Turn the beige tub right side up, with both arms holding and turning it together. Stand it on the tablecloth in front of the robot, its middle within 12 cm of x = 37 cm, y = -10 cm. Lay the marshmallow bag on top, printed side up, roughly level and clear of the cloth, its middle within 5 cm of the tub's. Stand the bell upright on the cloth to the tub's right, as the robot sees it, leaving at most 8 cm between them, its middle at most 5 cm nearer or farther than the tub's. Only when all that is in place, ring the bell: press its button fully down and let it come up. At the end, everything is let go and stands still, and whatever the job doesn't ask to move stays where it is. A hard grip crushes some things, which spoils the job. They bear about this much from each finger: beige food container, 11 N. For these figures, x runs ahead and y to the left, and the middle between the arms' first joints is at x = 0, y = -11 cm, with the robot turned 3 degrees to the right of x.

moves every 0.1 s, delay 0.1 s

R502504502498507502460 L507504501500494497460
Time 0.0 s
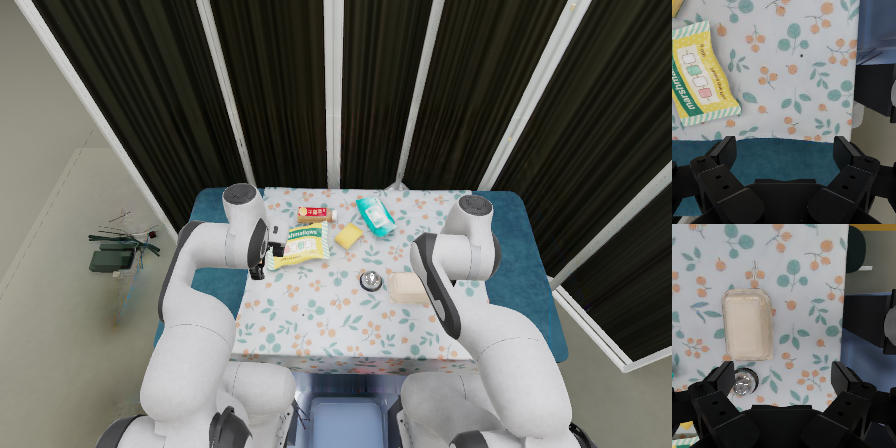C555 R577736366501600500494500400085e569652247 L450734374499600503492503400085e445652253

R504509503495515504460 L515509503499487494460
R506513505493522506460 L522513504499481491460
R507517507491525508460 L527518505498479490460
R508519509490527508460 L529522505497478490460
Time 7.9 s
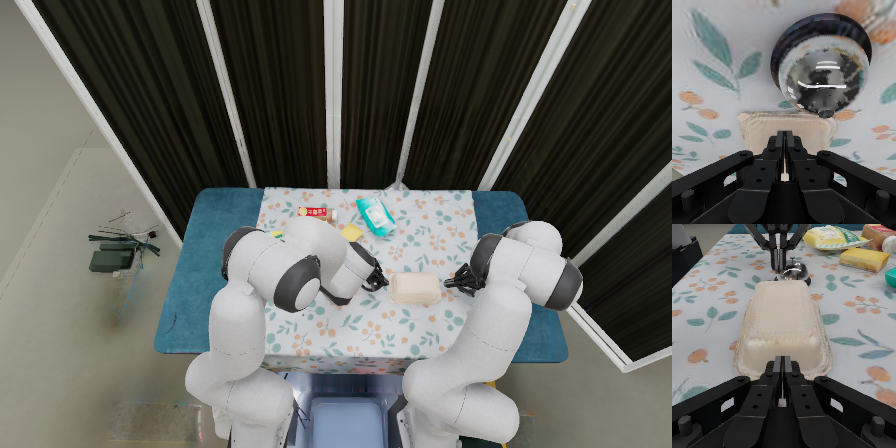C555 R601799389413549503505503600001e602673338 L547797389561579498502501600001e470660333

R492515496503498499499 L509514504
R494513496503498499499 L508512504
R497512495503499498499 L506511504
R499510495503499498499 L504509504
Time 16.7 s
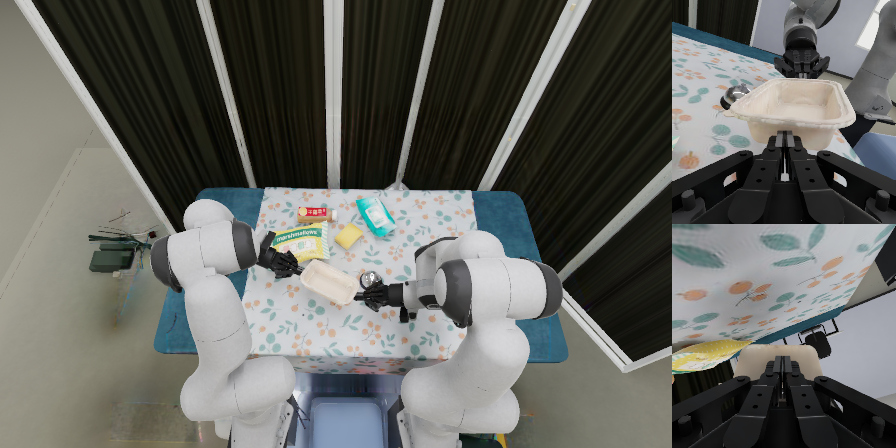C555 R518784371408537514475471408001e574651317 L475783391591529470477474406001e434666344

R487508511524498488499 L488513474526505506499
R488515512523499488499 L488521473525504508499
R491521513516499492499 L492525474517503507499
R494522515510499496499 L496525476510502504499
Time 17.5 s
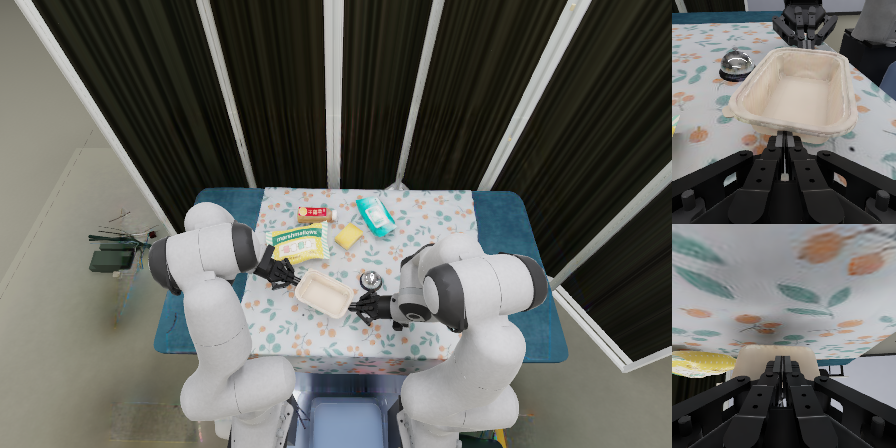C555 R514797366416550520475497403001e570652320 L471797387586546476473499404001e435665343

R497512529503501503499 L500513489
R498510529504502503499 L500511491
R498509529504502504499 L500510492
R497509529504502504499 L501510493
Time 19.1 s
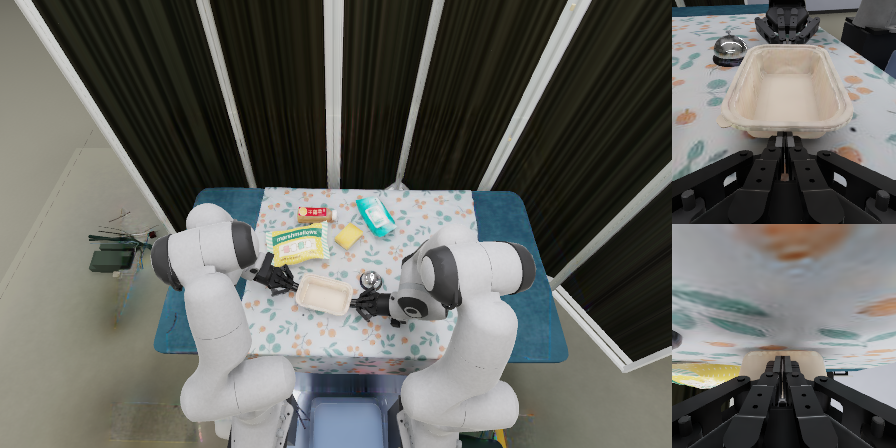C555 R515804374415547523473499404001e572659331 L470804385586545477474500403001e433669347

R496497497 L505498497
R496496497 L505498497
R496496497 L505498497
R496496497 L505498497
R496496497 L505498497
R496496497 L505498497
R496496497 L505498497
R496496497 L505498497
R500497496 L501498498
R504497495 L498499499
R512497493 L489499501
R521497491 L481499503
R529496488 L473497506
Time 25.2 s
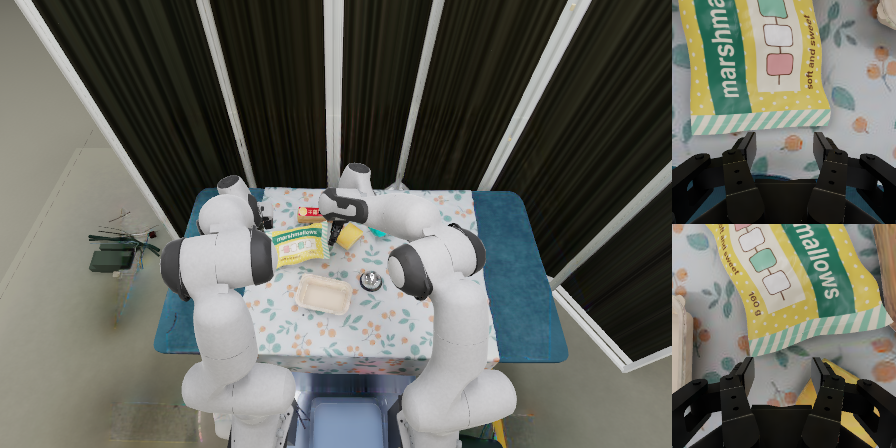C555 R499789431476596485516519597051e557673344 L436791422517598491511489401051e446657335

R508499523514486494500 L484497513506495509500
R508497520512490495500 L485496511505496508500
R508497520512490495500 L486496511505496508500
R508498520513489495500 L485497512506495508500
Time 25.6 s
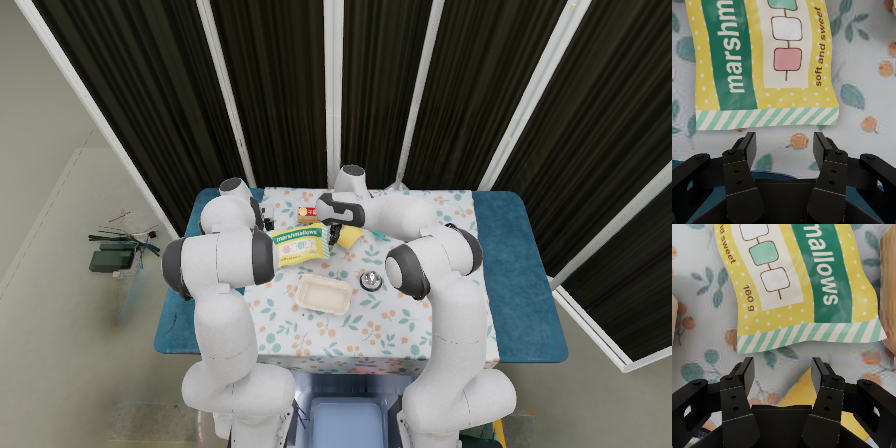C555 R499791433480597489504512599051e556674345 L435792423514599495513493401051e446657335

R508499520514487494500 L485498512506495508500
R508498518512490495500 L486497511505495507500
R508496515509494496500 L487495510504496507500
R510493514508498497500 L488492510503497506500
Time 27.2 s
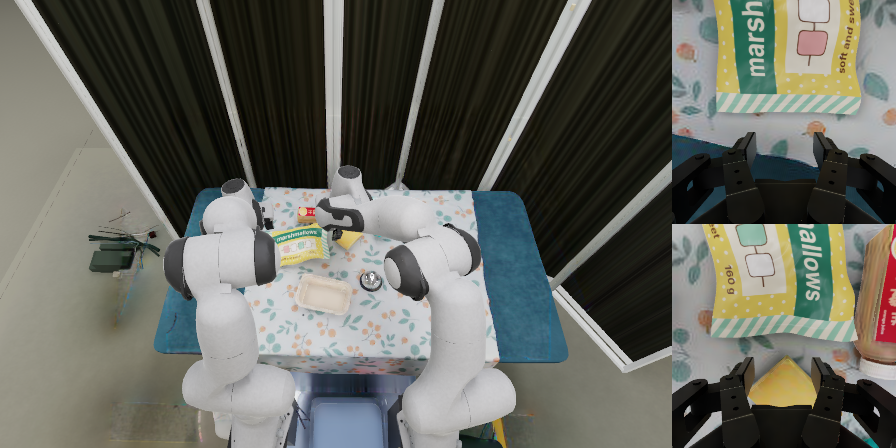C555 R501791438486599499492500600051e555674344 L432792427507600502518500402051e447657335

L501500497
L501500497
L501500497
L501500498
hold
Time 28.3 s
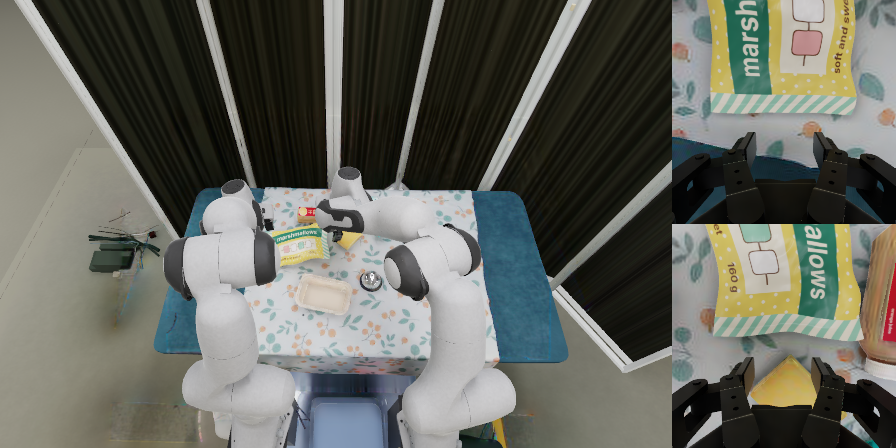C555 R501794438487599498492501600051e555675345 L432793425507600500518498402051e447658335

R493532508501498501500 L496534504501496500500
R493524509 L497528506502496500500
R493519510 L498525507502497499500
R493515511 L499522509502497499500
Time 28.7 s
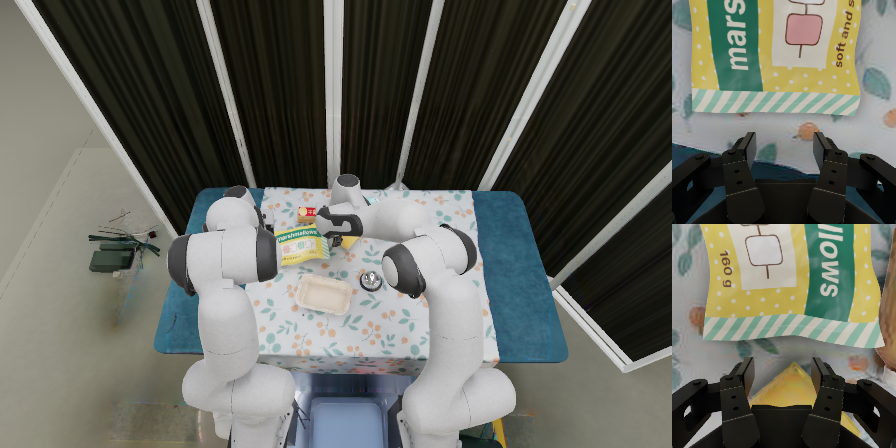C555 R501800437487599498491501600051e554678347 L431799423506600499519498402051e447660338

R493513511 L499521509502498499500
R493514511 L499521509503498499500
R493516511 L499521510503498499500
R493517511 L499522509502498499500
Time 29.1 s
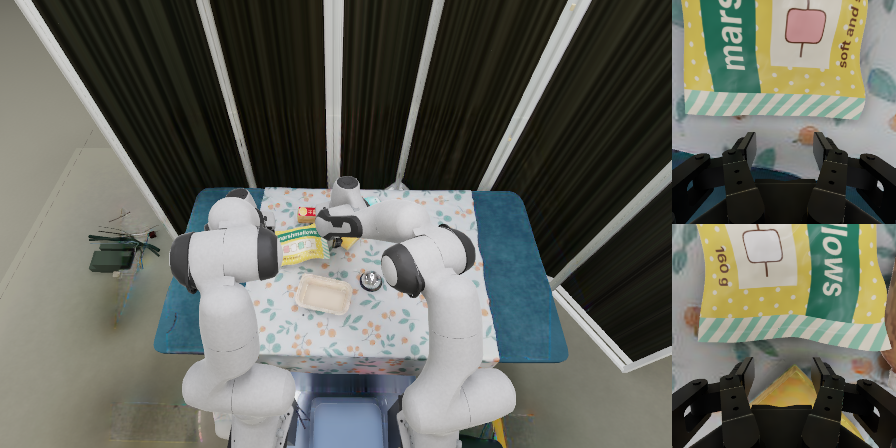C555 R501803437487599498491501600051e554679348 L432802423506600499519498402051e447661340

R493516511 L498520509
R493513511 L498517509502498499500
R494510511 L497514511503498499500
R494507511 L497512511503498498500
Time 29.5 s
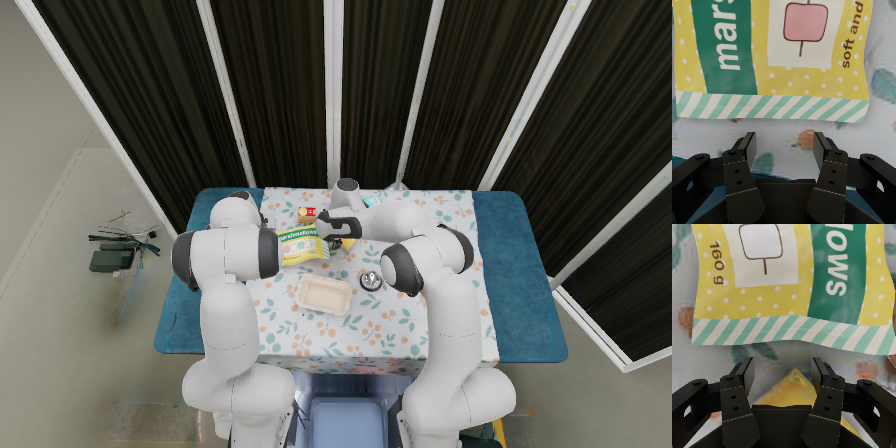C555 R501805437487599498491501600051e554680349 L432804423506600499520498402051e447662341

R494506511 L498512511503499498500
R495506509 L498512510
R496506506 L497511509
R498504504 L497508507
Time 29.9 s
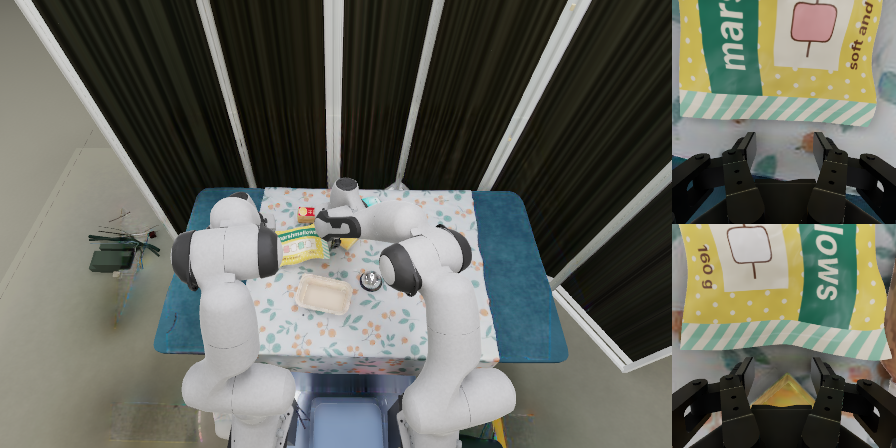C555 R500806439487599499491500600051e553682350 L432805424507600501521499402051e447663342

R500502502 L499505505
L500501503
R502497499 L501498501
R502497499 L501497500
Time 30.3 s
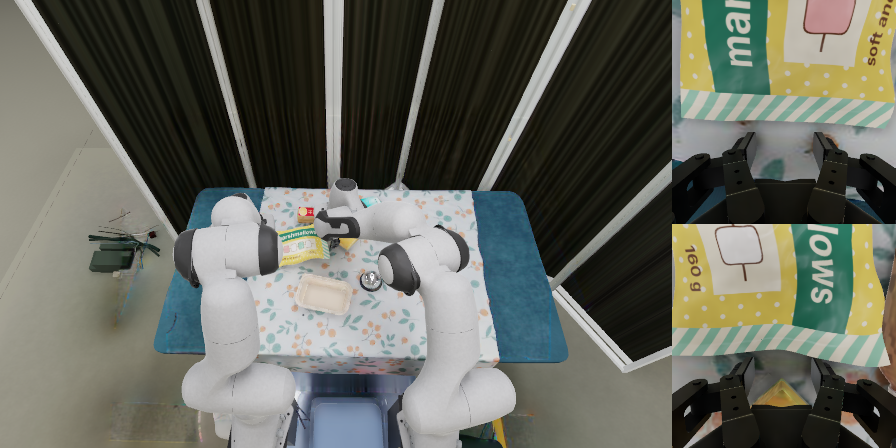C555 R499807440486599499491500600051e553684351 L431808426507600501521500402051e447665344

R502498498 L500497499
R502498498 L500497498
R502498498 L500497498
R502498498 L500498498
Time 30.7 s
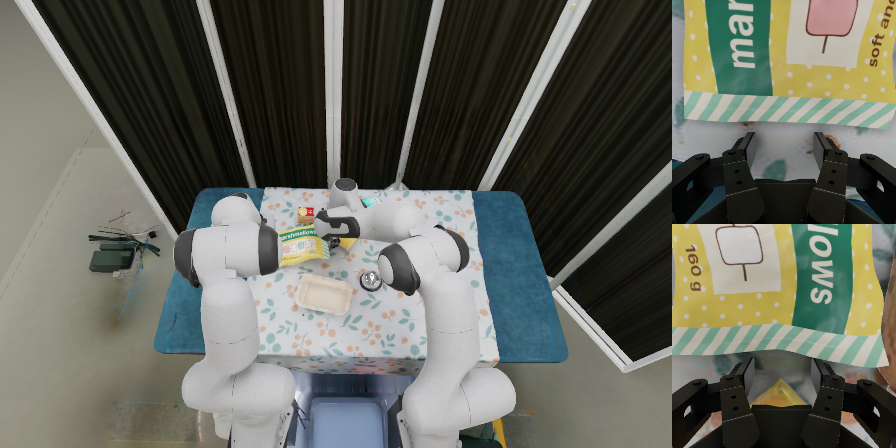C555 R499807440486599499490500599051e553684351 L431808426507600502520500402051e447665344

R502498498 L500498498
R502498498 L500498498
R502498497 L500498498
R501498497 L500498498
R501499497 L501498498
R501500496 L501498498
R501500496 L501498498
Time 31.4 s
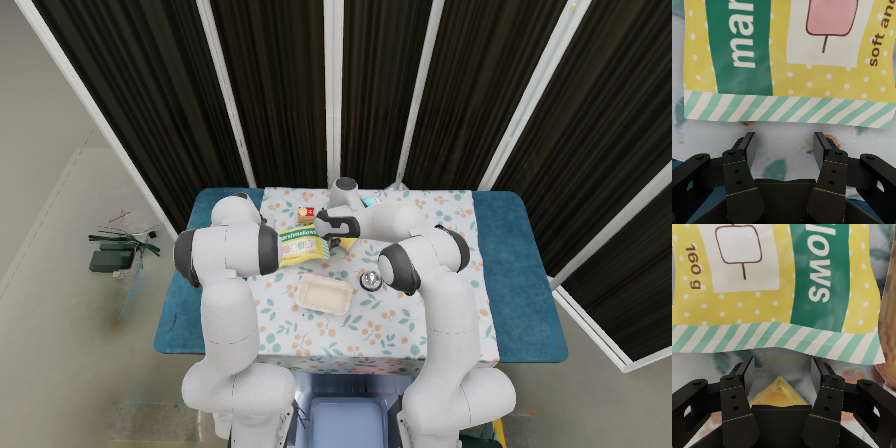C555 R499807440486599499490499599051e553683351 L431808426507600502520500402051e447665344

R501500497 L501498498
L501498497
L501499497
L501499497
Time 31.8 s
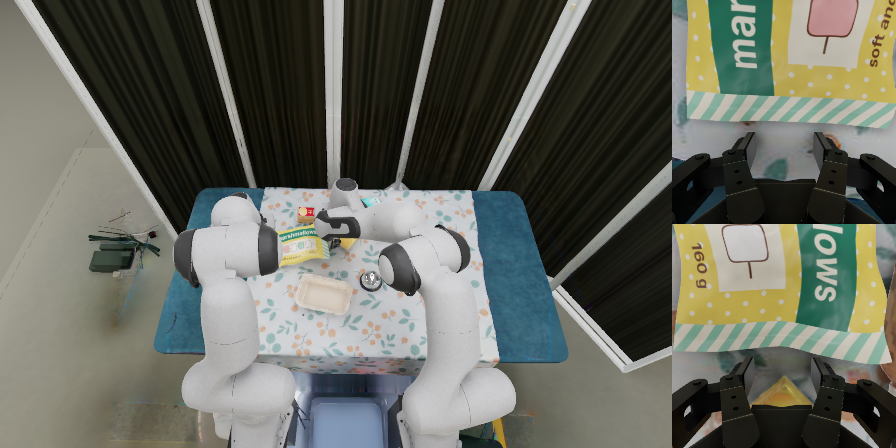C555 R499807440487599499490500599051e553683350 L431807426507600502520500402051e447664344

L501500497
L500500497
hold
hold
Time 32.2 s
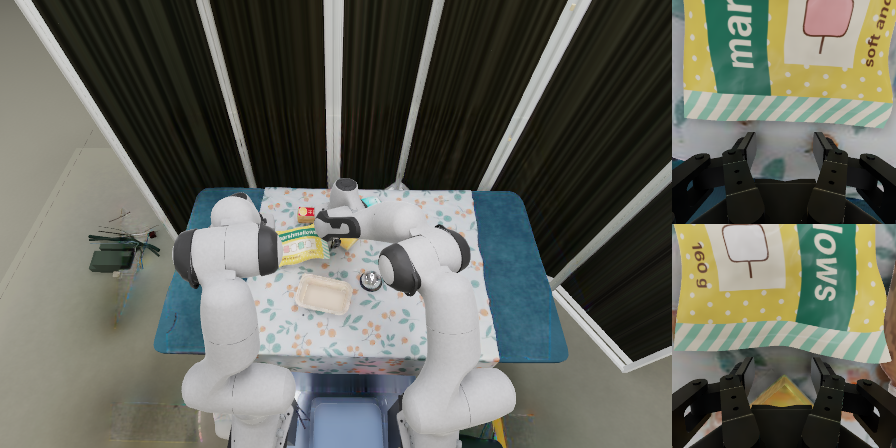C555 R500807440487599499490500599051e553683350 L431807426508600502520500402051e447664344

hold
R496500500 L504500501
R493500500 L507500502
R490500499 L510500503
R488500499 L512500503
R487500500 L513500504
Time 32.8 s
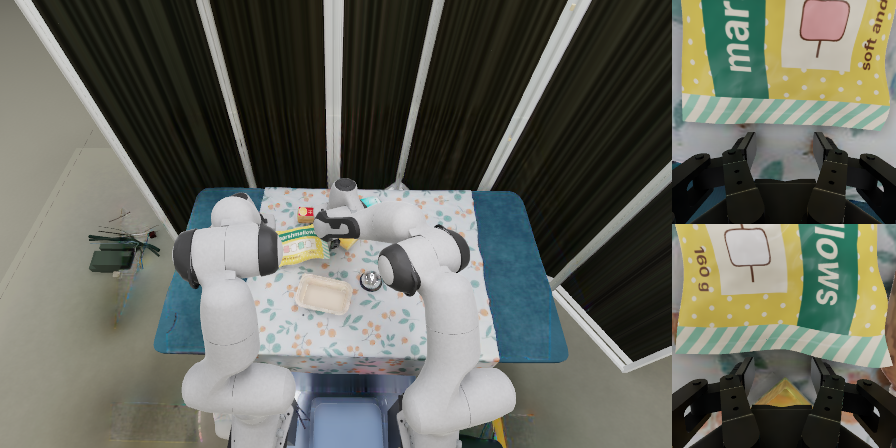C555 R498807439487599499489500599051e553683350 L432807426508600502520500402051e447664343

R487500501 L513500504
R489500502 L510500504
R490501502 L509500504
R490501502 L509500504
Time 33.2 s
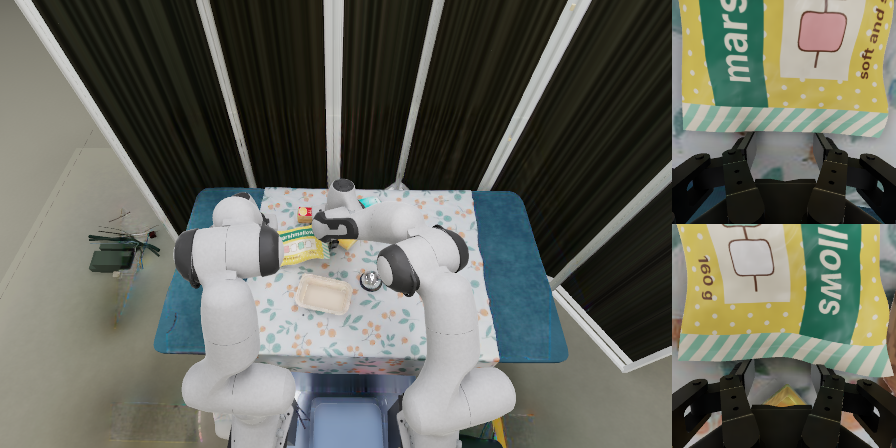C555 R497807439487599499488500599051e552683350 L434807426508600501519500402051e447664343

R490501502 L509500504
R490501502 L509500504
R490501502 L509500504
R490501502 L507500503
R489501501 L505500503
R489501500 L504500503
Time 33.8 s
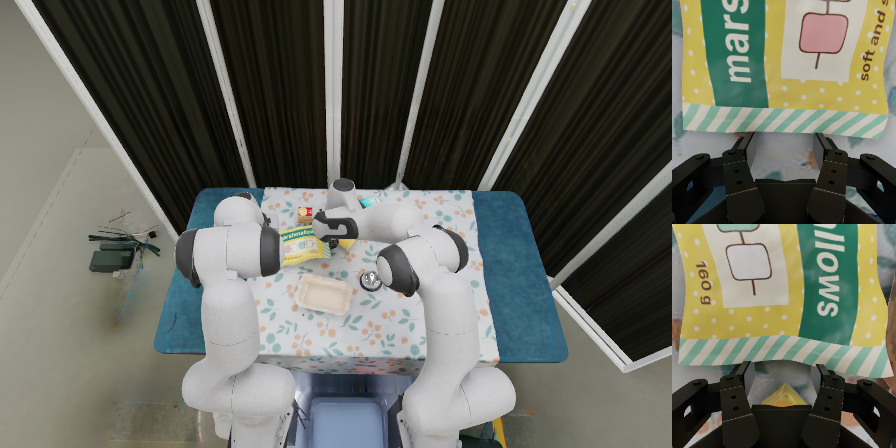C555 R498806439487599499490500599051e552683350 L435807426508600501521500402051e448664343

R489502500 L504500503
R490502499 L505500503
R490502499 L505500503
R490502499 L505500503
R490502499 L505500503
R490502499 L505500503
R490502499 L505500503
R490502499 L505500503
R491490498 L505489502
R492478496 L506477501
R493468493499501501500 L507466499500502501500
R495459488 L508457497500503501500
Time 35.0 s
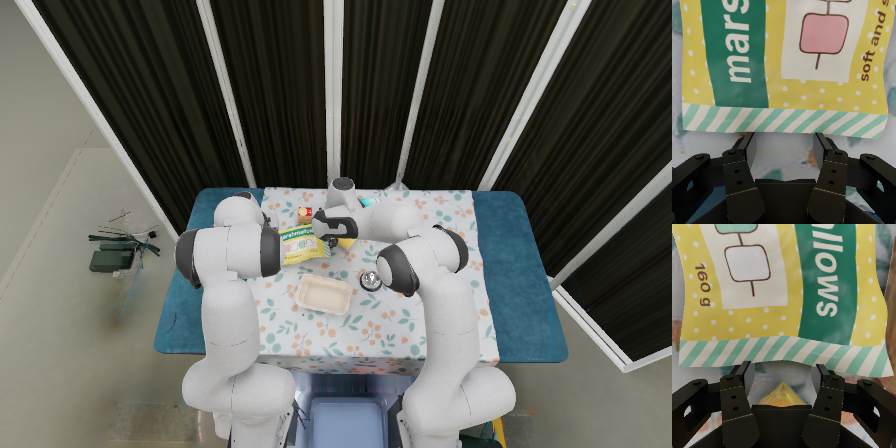C555 R497804440487599499490499600051e552682349 L435805426508600501522500402051e448663342

R499455477499503501500 L511454490500505500500
R504455466499505501500 L514454482500507500500
R508463453498506502500 L518463474500508500500
R511471445498508502500 L521471470499509500500
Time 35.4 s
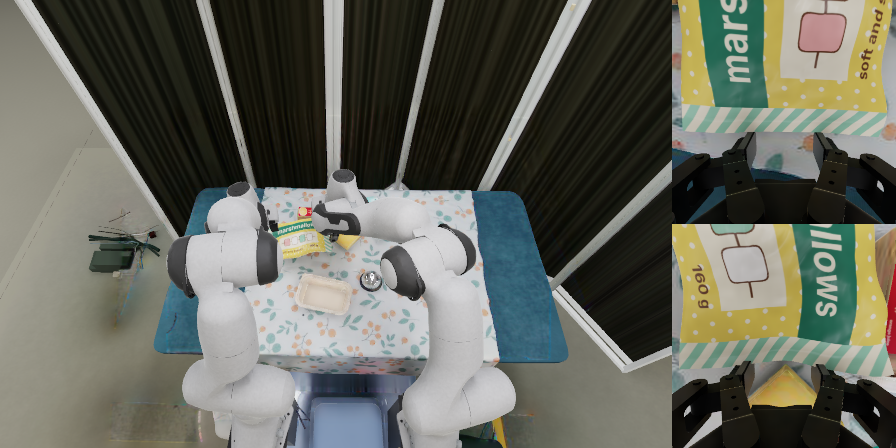C555 R499791437489599501494499600051e554673343 L436791425508600501517500402051e448657333

R509480450498507503500 L519481473499508501500
R509487450499507504500 L518488473500509501500
R508491449500508505500 L518491473500509501500
R505494456500508505500 L516493477501508501500
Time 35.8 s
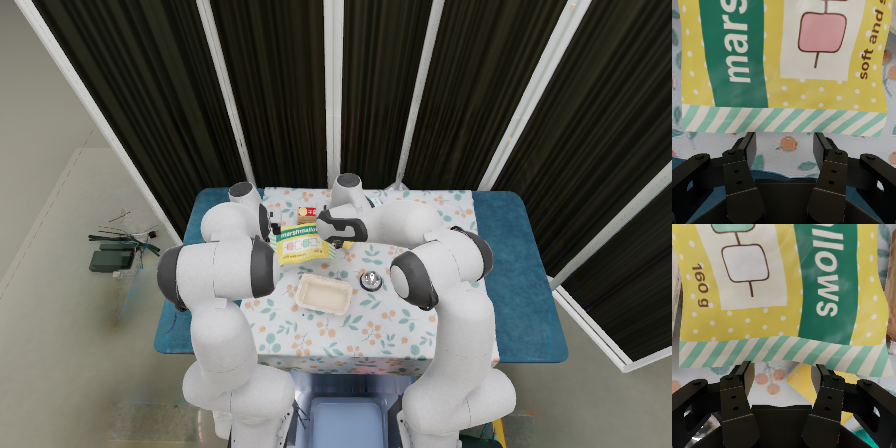C555 R505787425490600500501500600051e557664334 L441787417508600500511499401051e448652326

R506494453500508504500 L517494477501510501500
R508493451500509504500 L518494476502511501500
R505493458500508504500 L516495480502510500500
R507493455501508504500 L518495479502511500500
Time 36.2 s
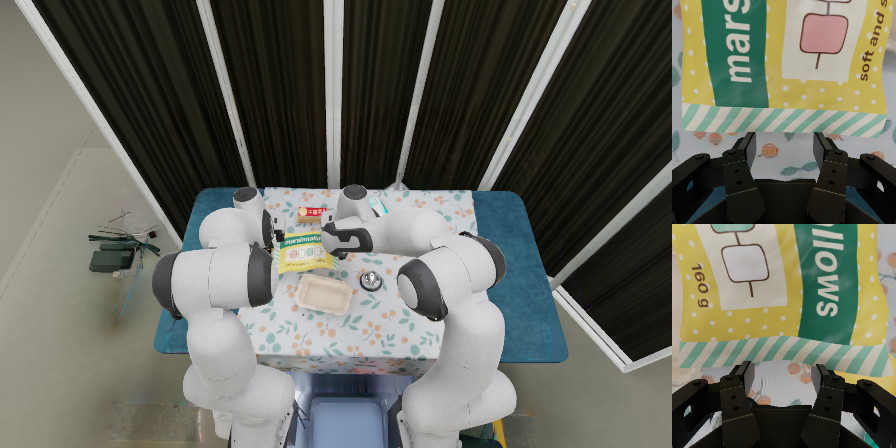C555 R509787413490599500508501600051e559658327 L445786410508600498505497400051e448650321

R508494453501509504500 L519496477503512500500
R506495459501508504500 L517497481503511501500
R507495457501508504500 L519498479503511501500
R508496455501509504500 L520498477503512501500
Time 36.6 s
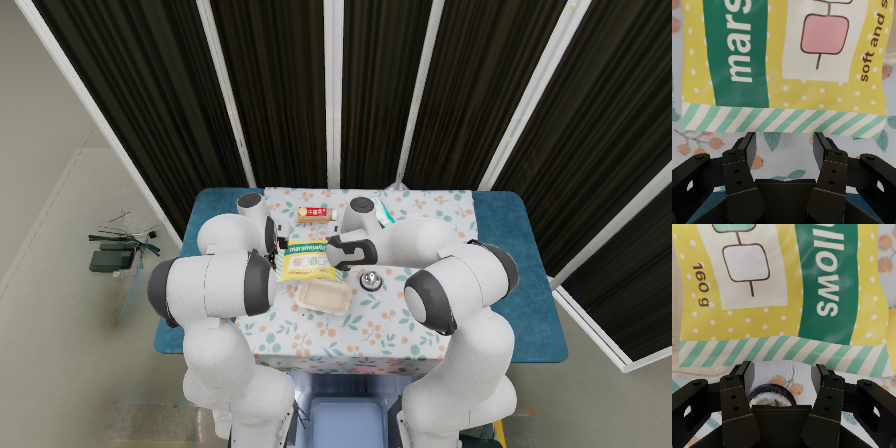C555 R513786402489599501515501599051e560653319 L449786404508600497498497400051e448648316

R506496461502508503500 L517498481503511500500
R508497458502508503500 L519498479503511500500
R509498456502509503500 L520499478503512500500
R507498462502508503500 L517499481504511500500
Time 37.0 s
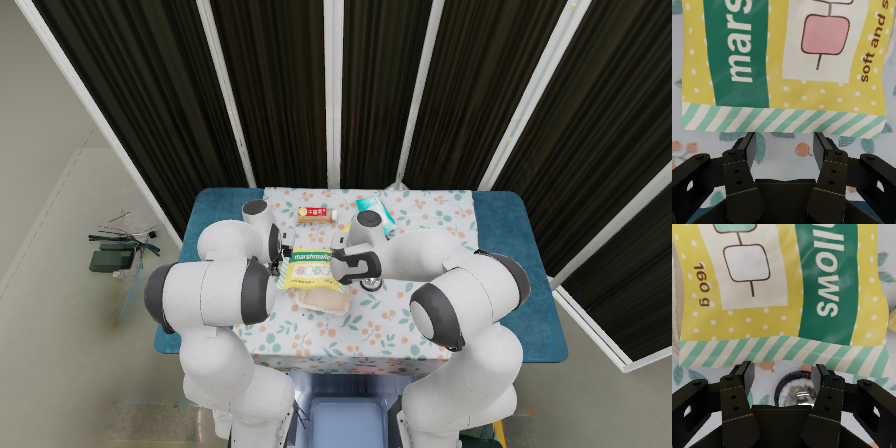C555 R516787392488599501521501598051e561650312 L452787398508600496492497400051e448647313

R508500460502508502500 L519502480504511500500
R508501461502508502500 L519503480504511501500
R507501465502508502500 L518503481503510501500
R506504470503507501500 L516506484503510500500
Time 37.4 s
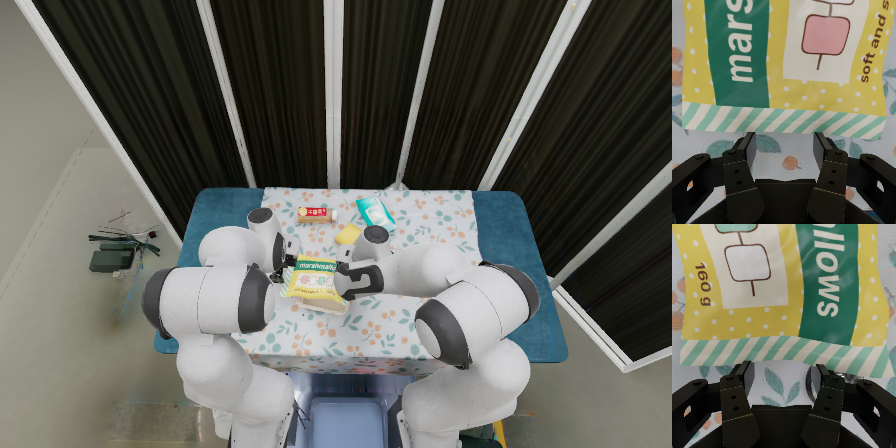C555 R520789381488599502528502596051e562647305 L457789392507600496485497401051e448646310

R504506476503506501500 L514508488503509500500
R501506481503505501500 L511509490503508500500
R499505486502504502500 L508507493503506500500
R497505492502503502500 L506508496503505500500
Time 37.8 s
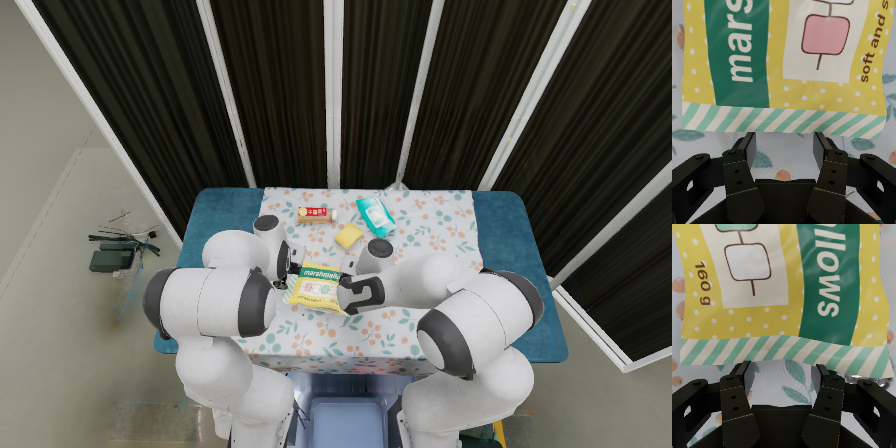C555 R523792373489599503533501594051e562646301 L460791388507600496479498402051e449646309

R496504496502502502500 L505509499502504500500
R495505498502501502500 L504511501502504499500
R495507499502501502500 L504512501502504499500
R494510500502501502500 L504515502502504499500
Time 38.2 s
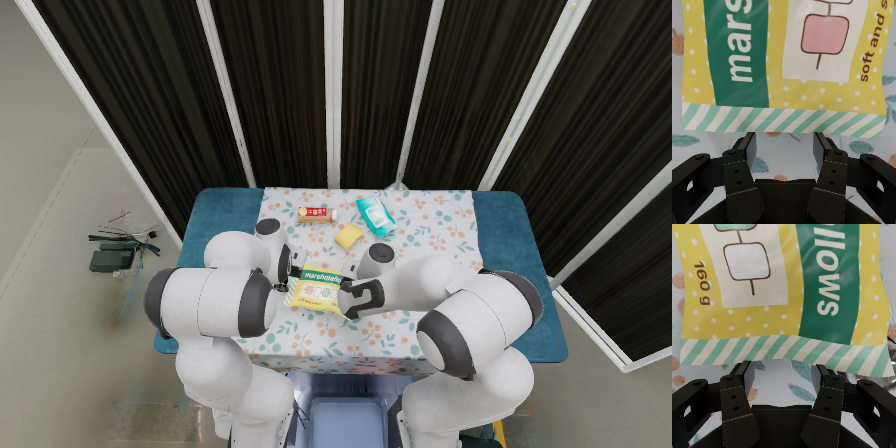C555 R523793372489599503534501594051e562646301 L461792387507600497478498403051e449646309

R494512500 L503517502502503500500
R494511500 L503516502501503500500
R494508500 L503513503501503500500
R494505501 L503510503501503500500
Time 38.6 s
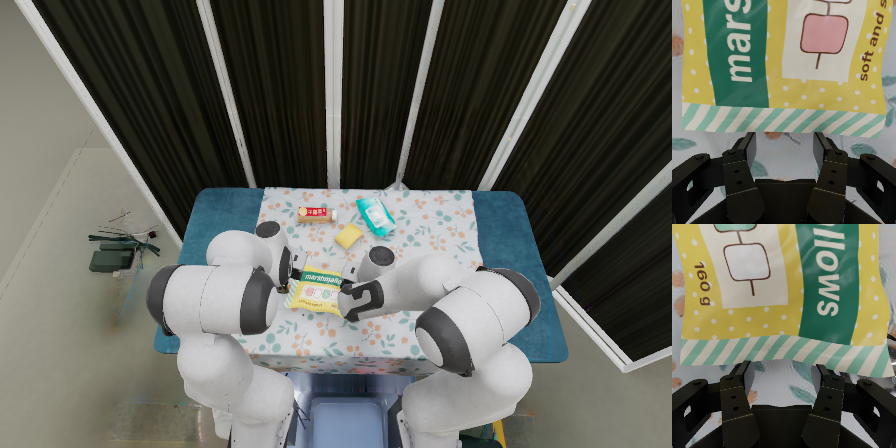C555 R523795371489599504534500594051e561647303 L461794386507600497477499403051e450647311

R494503502 L503508504501503500500
R494502502 L503507504501503500500
R494502502 L503507504501503500500
R494502502 L503507504
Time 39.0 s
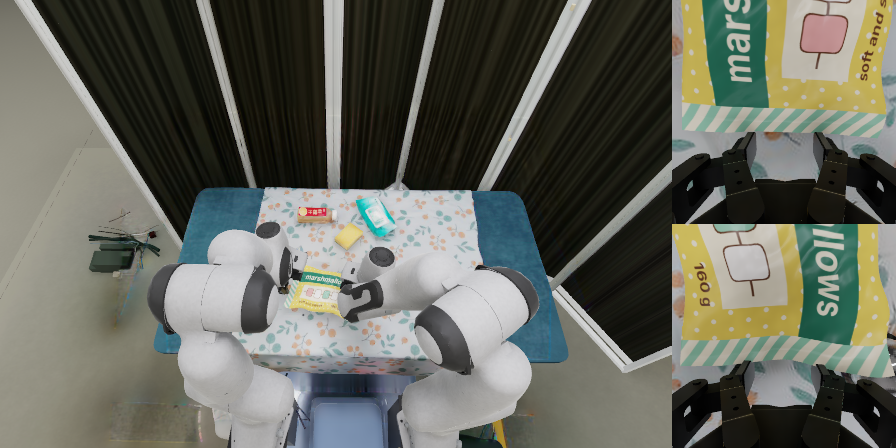C555 R523796371488599504535500594051e561647303 L461795387507600498476499403051e450647312

R495502501 L503506503
R495502501 L503505502
R496502501 L503504501
R496503501 L503503501
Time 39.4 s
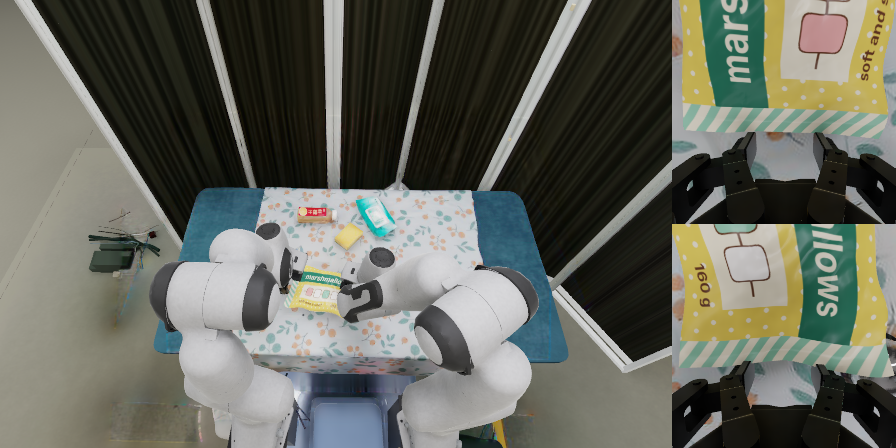C555 R523796371488599505536500593051e561647303 L461796387507600498476500403051e450647312

R496503501 L503503501
R496503501 L503503501
R496503501 L503503501
R496503501 L503503501
R496503501 L503503501
R496503501 L503503501
R496503501 L503503501
R496503501 L503503501
R502502499 L497503502
R507502498 L491502504
R515499496 L484500505
R522496495 L477498507
R525484495499506500500 L474489508
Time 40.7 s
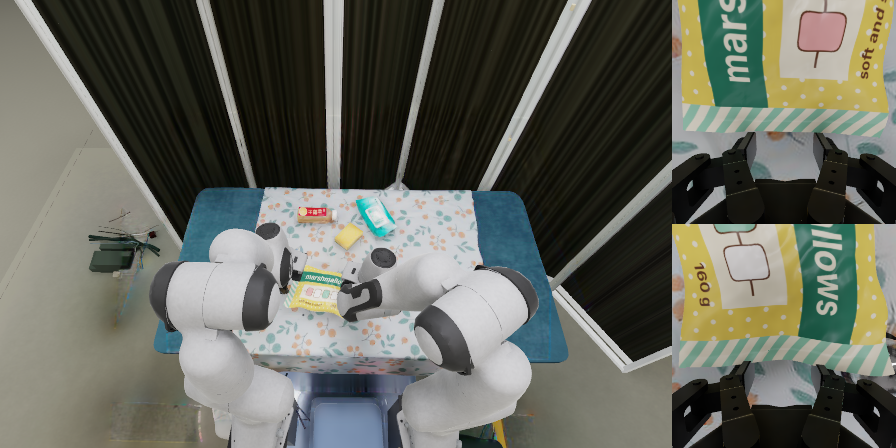C555 R523796371487599505536500593051e561647303 L461796387507600498474500403051e450647312

R527471495497514500500 L471480508
R527462496496520500500 L470472507
R526456498495525499500 L470465505
R525457500496526499534 L470461502500500501534
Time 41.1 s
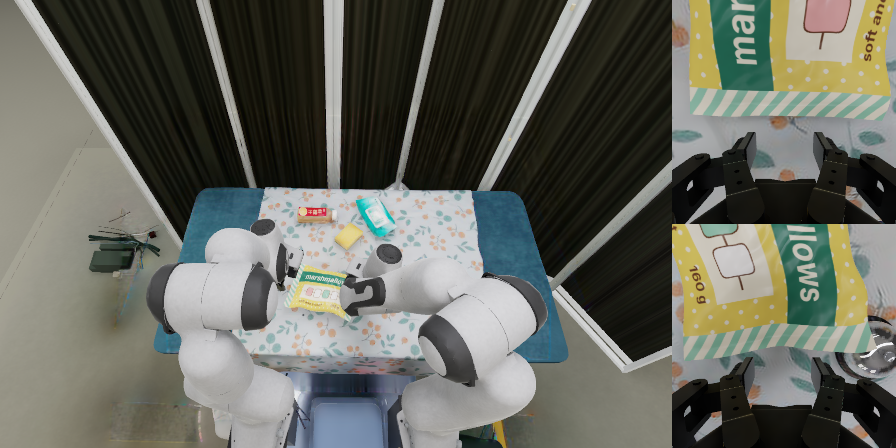C555 R526789372486599504550504587051e563645295 L457793390508600498475500403051e449646310

R524461502495527499534 L469460500500500501534
R522468505495526498533 L468461498500500501533
R521473508494526498521 L468463497500499501520
R519479512494526497509 L467465496500500502507
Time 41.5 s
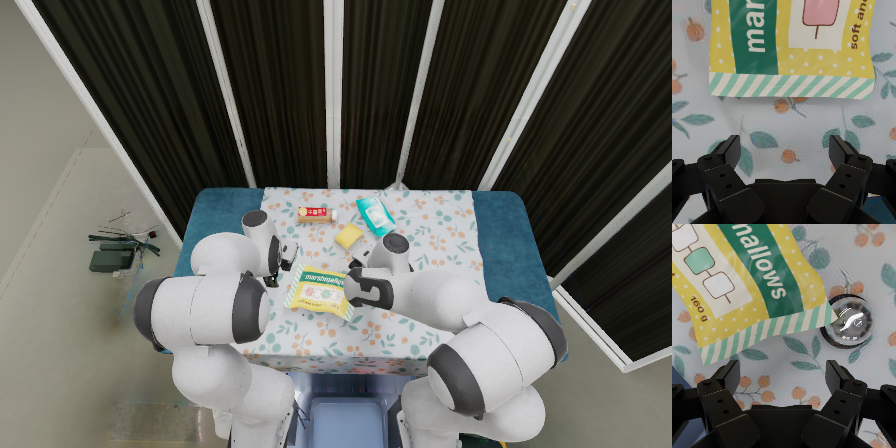C555 R529778374485599504571508570085e564644285 L453784391509600498475500403085e446645304

R519484514494526497500 L467466495
R518489516494526496500 L467468495
R518492516494525496500 L467469495
R517497517494525495500 L466470495
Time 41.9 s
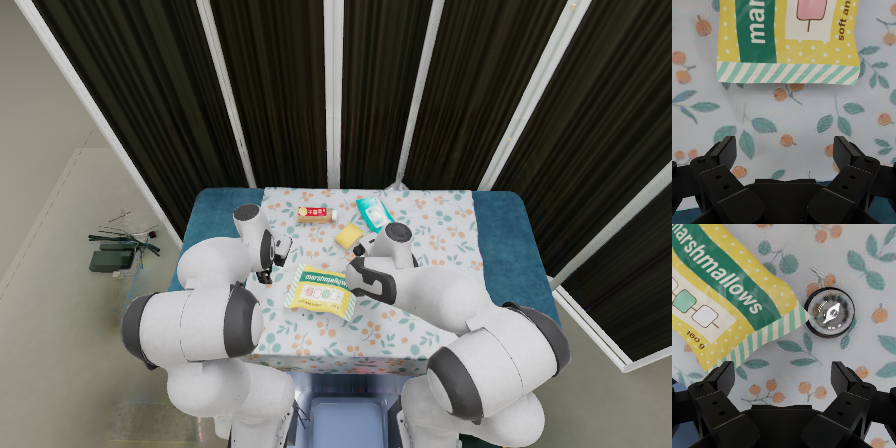C555 R530774378486599504586510551085e564644284 L450778391509600498474501403085e445644298

R516502518493525495500 L466471494
R515508519493525495500 L466472494
R514512520493526496500 L466474493
R514516521493526496500 L467475493
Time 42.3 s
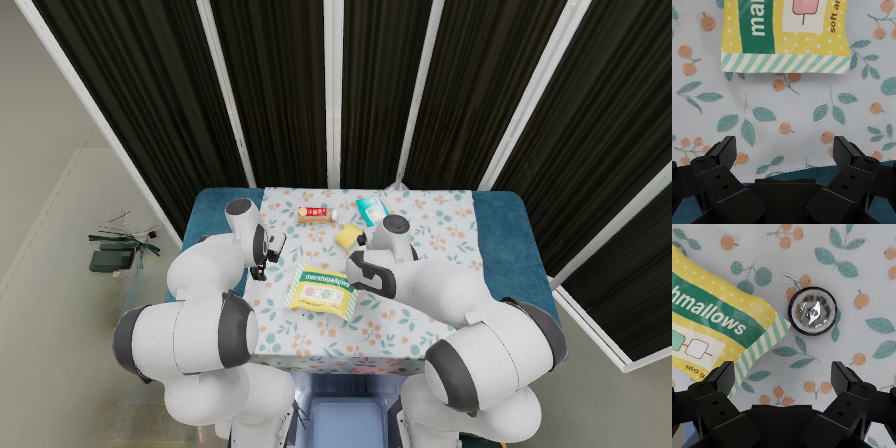C555 R531773384489599504597510523085e564644288 L445771391509600498474501403085e443644293

R514518522494526496500 L467477492
R513521522494525495500 L468479492
R513523522495525495500 L468481492
R512525521496525495500 L468483492
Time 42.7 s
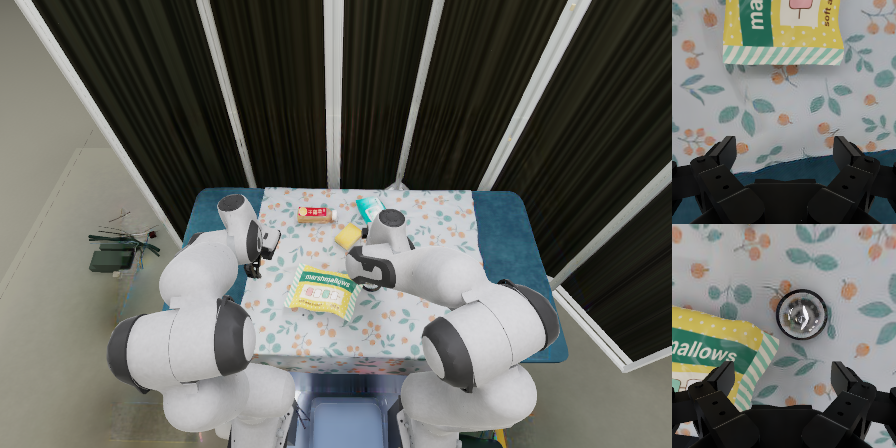C555 R531776388492600502600508500085e564645296 L443768391509600499474501403085e443644290

R512525520497525496500 L469485492499499503500
R513520515497518496500 L471487492499499503500
R514518513498516496500 L473489492499499503500
R515516511498515496500 L474490492499499503500
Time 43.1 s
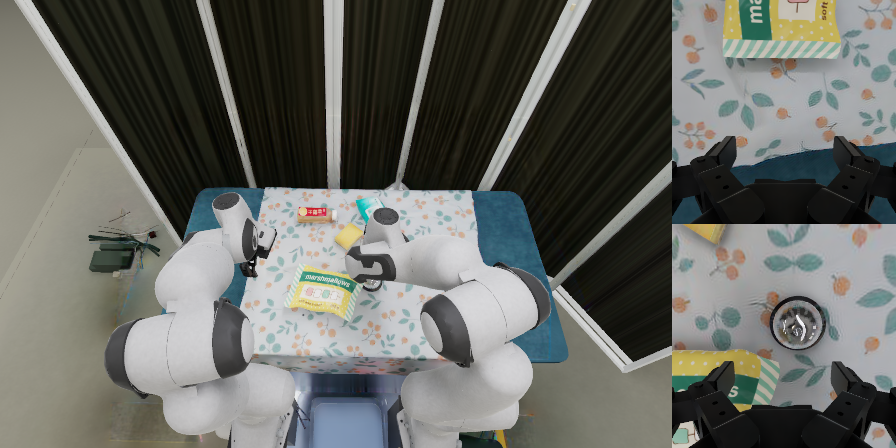C555 R530783392494600500597506475085e565647306 L440766391509600499474501403085e442644289

R516514511499515496500 L474491492499499503500
R516512509499512496500 L474491492499500503500
R517512509499511496500 L475492492499500503500
R517512508499511495500 L475493492499499503500
